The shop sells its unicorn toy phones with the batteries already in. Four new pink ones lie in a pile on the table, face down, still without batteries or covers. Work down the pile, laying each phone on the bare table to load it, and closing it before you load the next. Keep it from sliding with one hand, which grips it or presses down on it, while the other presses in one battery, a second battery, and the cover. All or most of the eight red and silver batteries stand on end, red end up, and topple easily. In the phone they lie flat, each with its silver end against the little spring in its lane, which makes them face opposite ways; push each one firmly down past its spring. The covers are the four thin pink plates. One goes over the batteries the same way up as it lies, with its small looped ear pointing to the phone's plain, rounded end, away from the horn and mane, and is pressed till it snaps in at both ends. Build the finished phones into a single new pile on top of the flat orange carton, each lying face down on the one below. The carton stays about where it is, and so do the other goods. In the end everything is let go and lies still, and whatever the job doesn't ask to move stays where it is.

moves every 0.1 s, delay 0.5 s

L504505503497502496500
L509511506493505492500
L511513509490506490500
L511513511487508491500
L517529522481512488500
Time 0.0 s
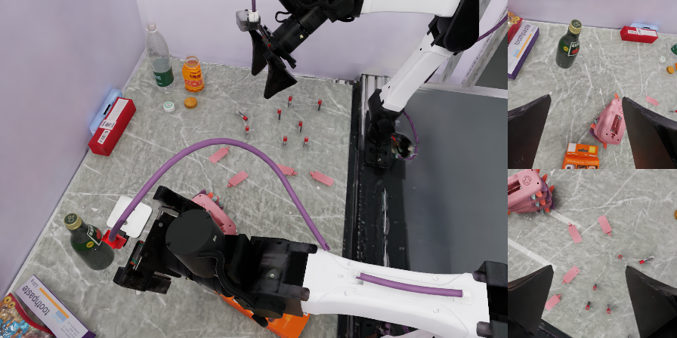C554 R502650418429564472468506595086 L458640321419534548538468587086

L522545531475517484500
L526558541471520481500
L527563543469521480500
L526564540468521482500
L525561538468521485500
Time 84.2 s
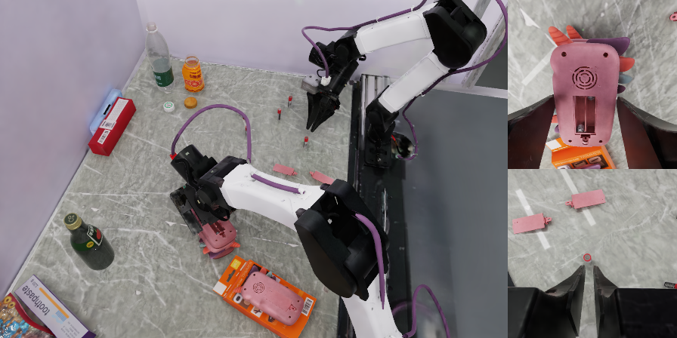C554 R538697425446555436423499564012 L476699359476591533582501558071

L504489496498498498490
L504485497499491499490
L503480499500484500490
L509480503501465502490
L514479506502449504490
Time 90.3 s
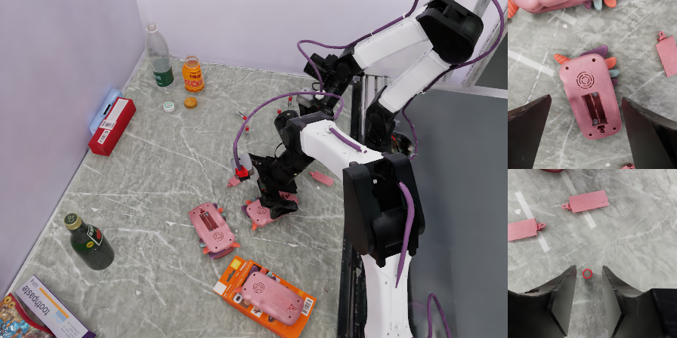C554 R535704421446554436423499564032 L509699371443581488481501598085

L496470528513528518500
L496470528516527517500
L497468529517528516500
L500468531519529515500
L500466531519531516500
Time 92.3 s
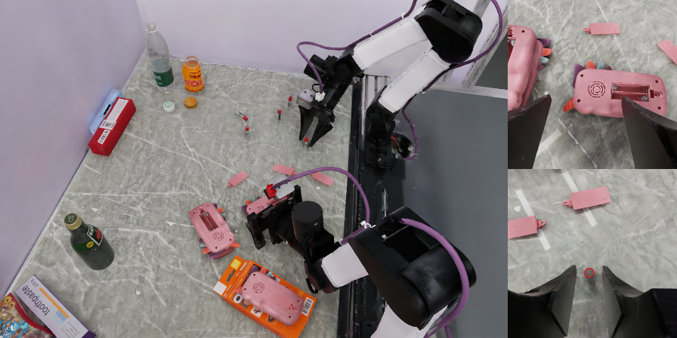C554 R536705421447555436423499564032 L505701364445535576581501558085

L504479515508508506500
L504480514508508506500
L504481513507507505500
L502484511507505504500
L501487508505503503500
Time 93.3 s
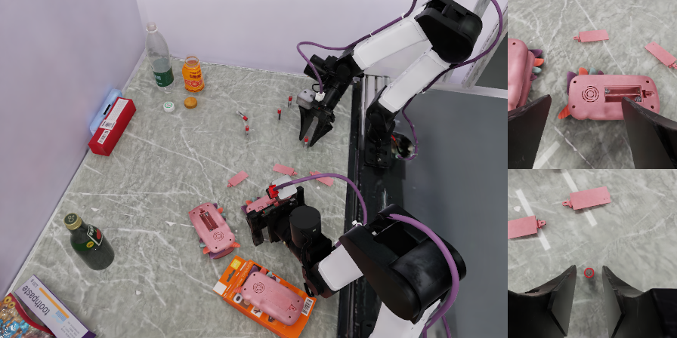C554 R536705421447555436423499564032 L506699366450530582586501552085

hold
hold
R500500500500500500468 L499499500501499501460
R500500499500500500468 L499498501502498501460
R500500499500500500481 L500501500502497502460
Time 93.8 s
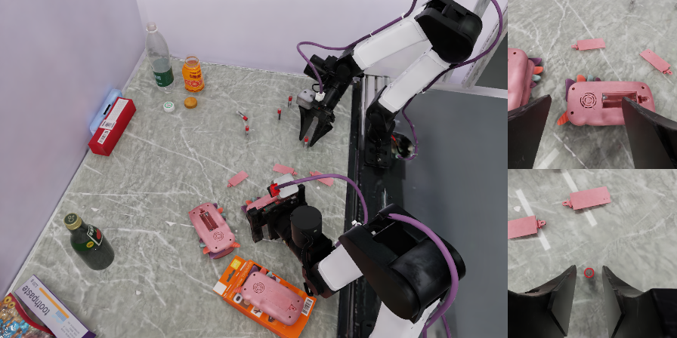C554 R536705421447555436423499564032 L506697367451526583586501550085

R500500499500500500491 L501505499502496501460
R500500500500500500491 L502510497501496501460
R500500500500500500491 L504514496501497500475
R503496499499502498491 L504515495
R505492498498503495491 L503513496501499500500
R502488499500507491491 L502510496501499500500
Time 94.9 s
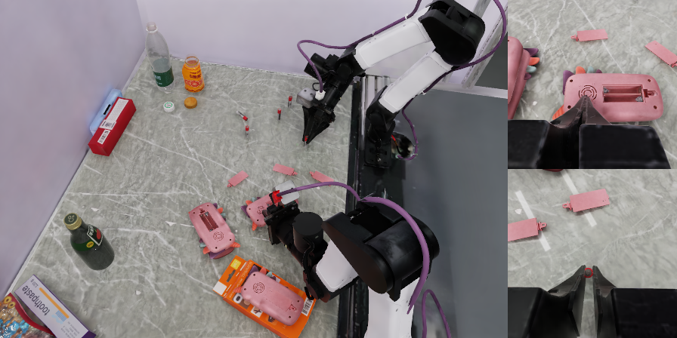C554 R535704421446555436424500564010 L507702367449525583585502552000

R489498484524519473491 L504509495498499498500
R492497479527519470491 L504510494497499497500
R493497470530517465491 L504509495497499497500
R494495465532515463491 L504510494497499497500
R492492464530513465491 L504510494497499497500
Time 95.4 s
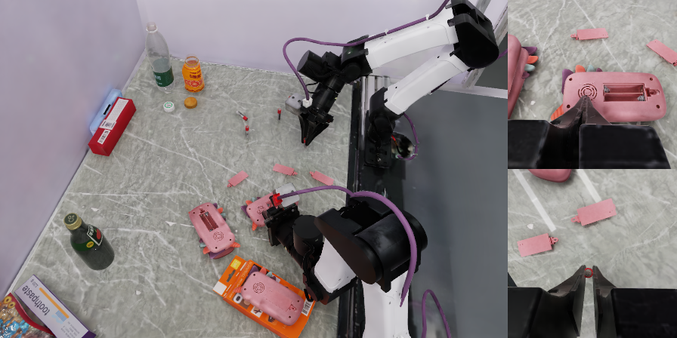C554 R533699414455572448427504569010 L507704367449523583585502552000

R492492467527511467491 L504510494497499497500
R494498474525510470491 L504509495497499497500
R494501478523508472491 L503509495497499497500
R494511482518506479491 L503509496497499497500
R494519484514504484491 L503509496497500498500
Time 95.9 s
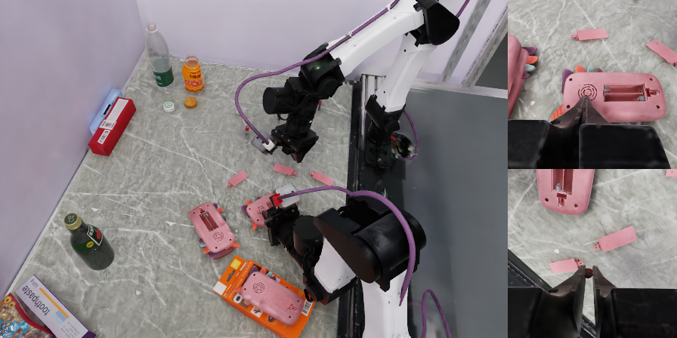C554 R526695395485595474434510575010 L507704367449523583585502552000

R499521493511503488491 L502508497497500498500
R498520496509502491491 L502508497497500498500
R500515501508501493491 L502507498497500498500
R501510503506500495491 L502507498497500498500
R503505505506499496491 L502507498
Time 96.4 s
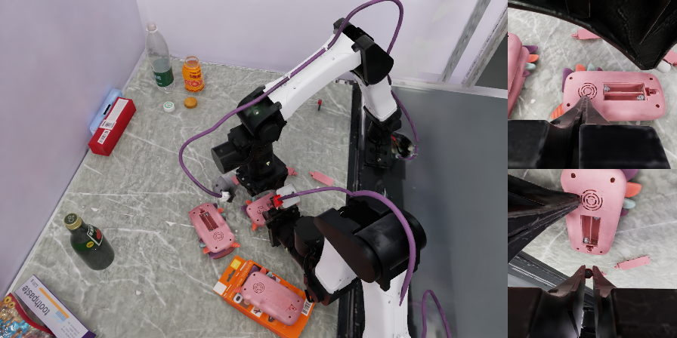C554 R515697377512599492443513581010 L507704367448522583585501553000

R505502507505499497491 L501506498
R505501508505499498491 L502507498
R506502509505500497491 L501506498
R505502509505500497491 L501505498
R506502509505500497491 L501505499
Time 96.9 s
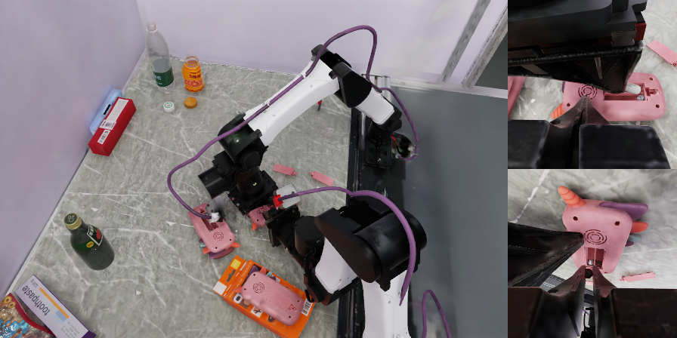C554 R512703372520598497445513583010 L507704367448522582585501553000

R505502508504500498491 L501505499
R503502506504500498491 L501505499
R502503505 L501505498
R502502504 L501505498
R500501501 L501504499
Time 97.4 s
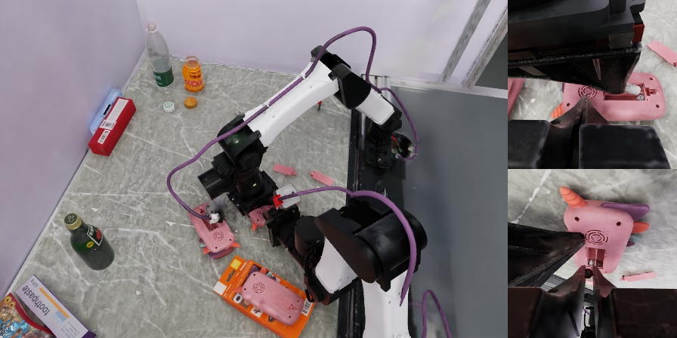C554 R513703372520598498445513583010 L507704367448523582585501553000

L501504499
L501504499
L501504499
L501504499
L501504499
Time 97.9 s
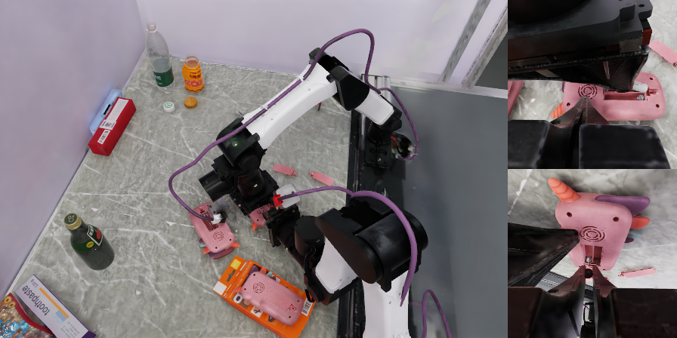C554 R514704374523597502446511583010 L507704367448523582585501553000

L501504499
L501504499
L501504499
L501504499
R499501498499499501491 L501504499
R500502497499498502491 L501504499
R501505496499497502491 L501504499
R503508496499496502491 L501504499
R503509498499497501491 L501504499
R503509500 L501504499
R501507501 L501504499
R502506502 L501504499
R502505502 L501504499
R501503501 L501504499
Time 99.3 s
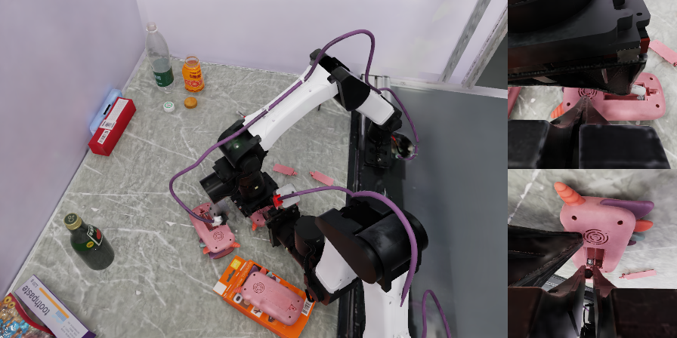C554 R514705373522598502445511582010 L507704367448523582585501553000

L501504499
L501504499
L501504499
L501504499
L501504499
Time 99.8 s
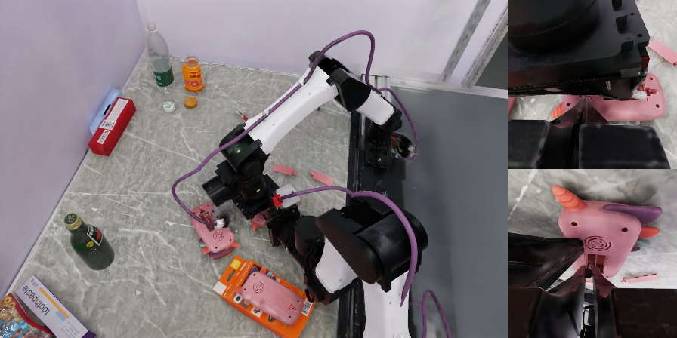C554 R515707373523597502444511582010 L507704367448523582585501553000

L501504499
L501504499
L501504499
L501504499
L501504499
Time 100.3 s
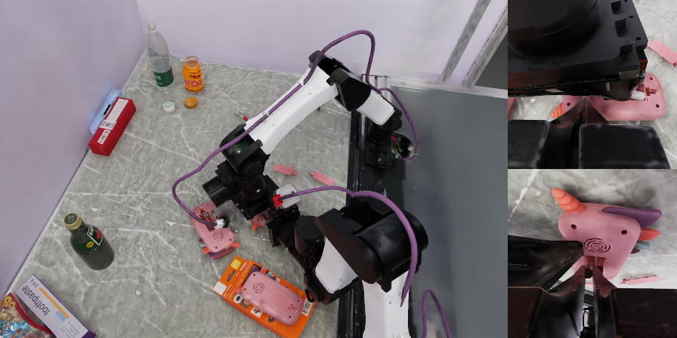C554 R515707373522598502444511582010 L507704367448523582585501553000

L501504499
R501499501501500499514 L501504499
R501499501501500499507 L501504499
R501499501501500499506 L501504499
L501504499
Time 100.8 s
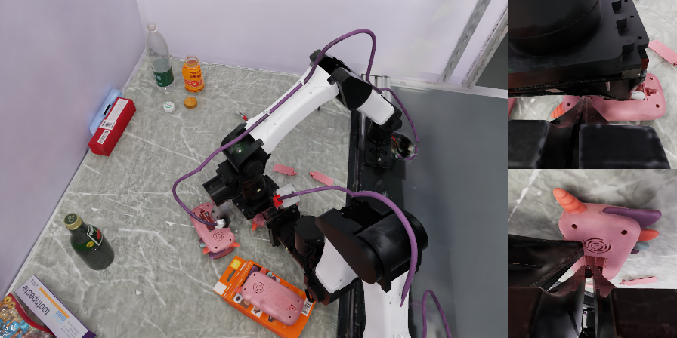C554 R515707373521598501443511582010 L507704367448523582585501553000

L501504499
L501504499
L501504499
R492501494497502506500 L501504499
R484503489493504513500 L501504499
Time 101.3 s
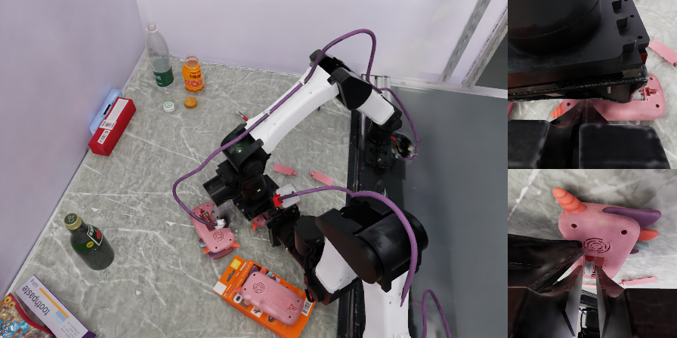C554 R515707373521598502443511581017 L507704367448523582585501553000

R483500490490506520500 L501504499
R485495492488507526500 L501504499
R490492494488507525500 L501504499
R492491495489506522500 L501504499
R494494496492505515500 L501504499
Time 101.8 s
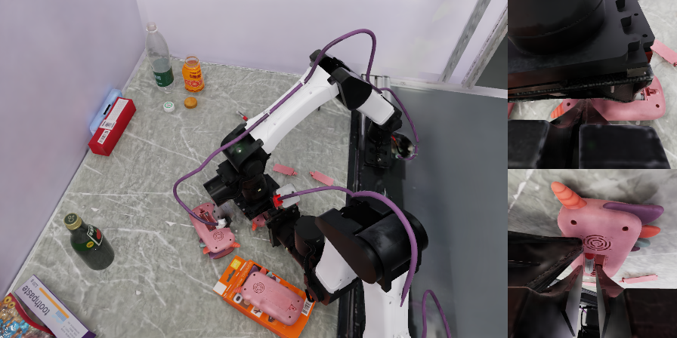C554 R515707374521598502443511581017 L507704367448523582585501553000

R498499499496504510500 L501504499
R497502498498503506500 L501504499
R496503498498502505500 L501504499
R494501497498502505500 L501504499
R493500497498502504500 L501504499
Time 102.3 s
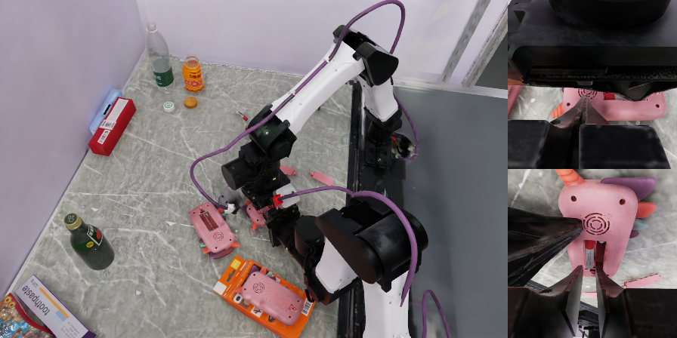C554 R517705375502600493445507583017 L507704367448523582585501553000

R493499497498502504500 L501504499
R493499497498502504500 L501504499
R494499497498502504500 L501504499
R496499498499502503500 L501504499
R497499499 L501504499
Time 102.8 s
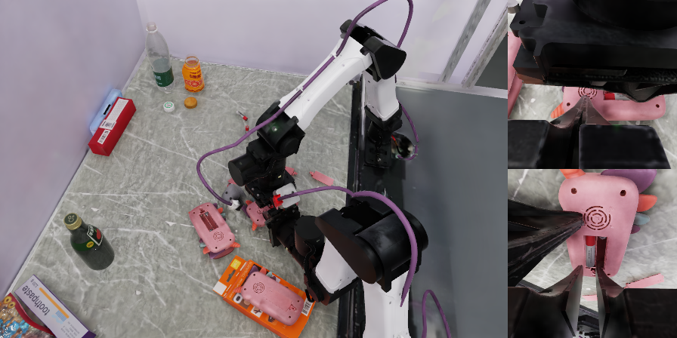C554 R518705375499600492445507583017 L507704367448523582585501553000

R499500500 L501504499
L501504499
L501504499
L501504499
R500502500500500500484 L501504499
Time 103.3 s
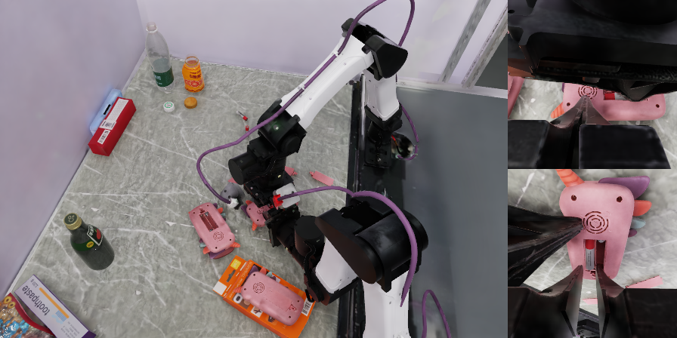C554 R516705374495599490446506584017 L507704367448523582585501553000

R500502500500500500483 L501504499
R500505500499500500491 L501504499
R500508500 L501504499
R500511500 L501504499
R500511500 L501504499
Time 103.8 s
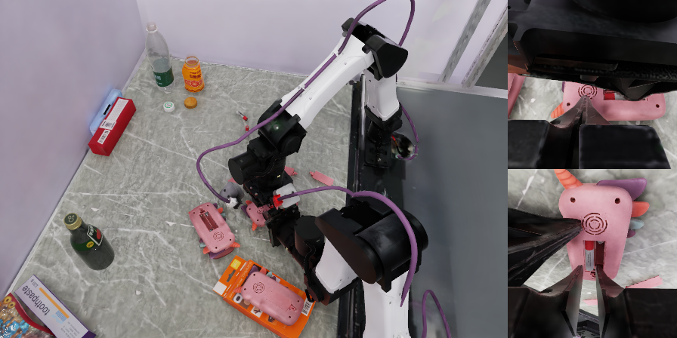C554 R516705374495599490447506584013 L507704367448523582585501553000

R501512501 L501504499
R503514502 L501504499
R504515503 L501504499
R505517503 L501504499
R505517504502500497500 L501504499
